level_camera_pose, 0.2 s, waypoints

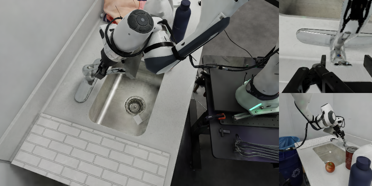R -167 619 429, -50 85 16, -25 3 -97, 68. Camera 747, 0 89 45, 100 0 0
R458655357450585516475503403068

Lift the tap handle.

R459654358449585517475504403028
